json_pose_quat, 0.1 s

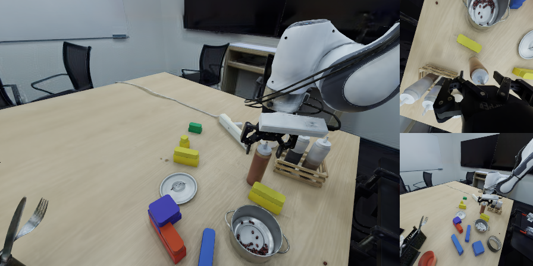R 501 143 123, 0 0 -100, 83 56 0, 87. Camera 392 569 469, 54 -62 -57, -73 -68 5
{"arm": {"position": [0.501, 0.143, 0.123], "rotation": [0.002, -0.468, -0.884, -0.001], "gripper": 0.087}}

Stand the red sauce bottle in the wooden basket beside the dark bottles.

{"arm": {"rotation": [0.001, -0.469, -0.883, -0.001], "gripper": 0.084}}
